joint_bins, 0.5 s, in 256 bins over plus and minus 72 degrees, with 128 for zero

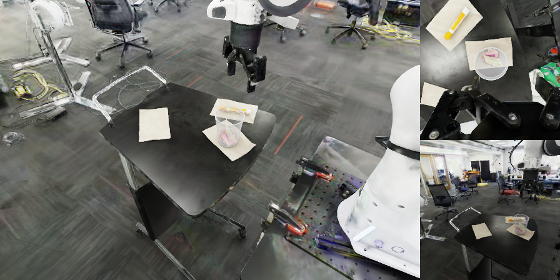R joints 40 -25 -46 -145 -21 126 -57, 422 -49 238, 0 1 -100, -91 41 0, 84. Camera 147 475 624, 40 -56 -72, -81 -58 0

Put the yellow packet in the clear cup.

done
